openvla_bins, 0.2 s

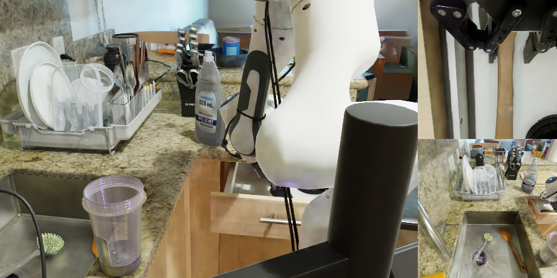R 227 181 1116, 50 83 25, 16 -38 91, 48. Camera 644, 0 -92 -39

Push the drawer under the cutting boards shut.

128 115 122 129 133 135 139
